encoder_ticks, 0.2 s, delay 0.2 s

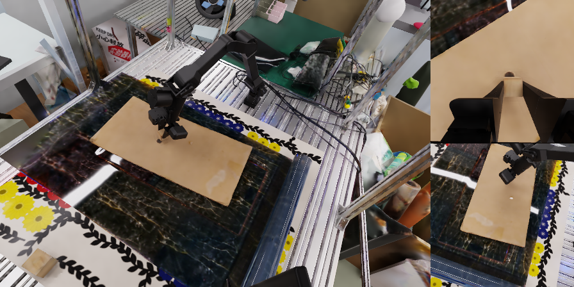R joints -25 119 85 -34 0 -1, 430 -201 46, 34 -16 -93, -41 -91 1, 26. Camera 891 190 797, -57 -21 -79, -50 86 13
1764,3404,3016,1664,2049,2041,26

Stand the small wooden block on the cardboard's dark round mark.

1764,3426,3045,1657,2049,2044,16
